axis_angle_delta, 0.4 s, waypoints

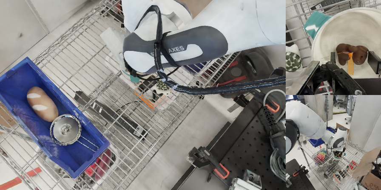R 703 53 29, 0 0 -100, 98 -18 0, 59. Camera 417 325 748, 25 -24 -94, -70 -71 0

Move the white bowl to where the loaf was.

position: -0.6 0.1 5.5; rotation: -0.12 0.07 0.99 1.1; gripper: 5.8
